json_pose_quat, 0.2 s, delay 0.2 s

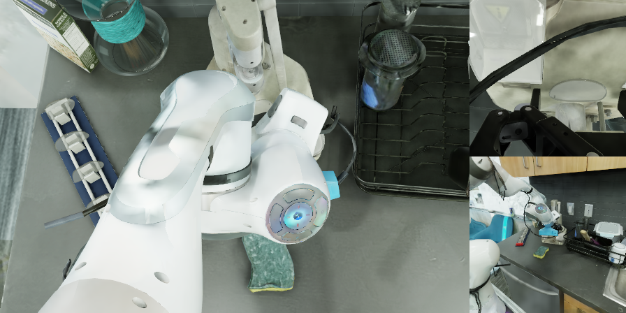R 660 48 84, 64 18 -75, -28 96 -1, 82. Camera 323 -10 888, 31 11 -95, 3 -99 -10
{"arm": {"position": [0.660, 0.048, 0.084], "rotation": [0.353, -0.134, 0.924, 0.049], "gripper": 0.082}}

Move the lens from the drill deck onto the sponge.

{"arm": {"position": [0.657, 0.048, 0.087], "rotation": [0.355, -0.134, 0.924, 0.050]}}
